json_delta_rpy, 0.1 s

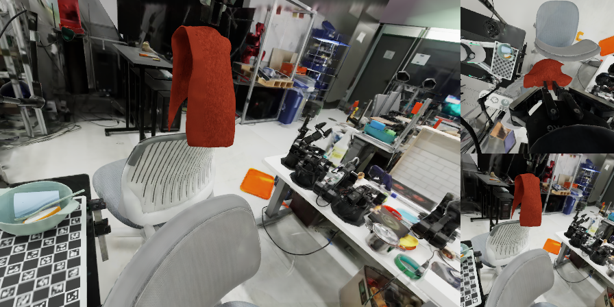R 561 105 621, -3 4 -100, 93 36 -2, 20. Camera 369 -312 594, 53 70 -48, 84 -49 22

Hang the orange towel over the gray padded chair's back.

{"arm": {"position": {"x": -3.4, "y": -7.7, "z": -0.2}, "rotation": {"roll": -0.2, "pitch": -0.1, "yaw": 0.3}, "grip": 0.00}}
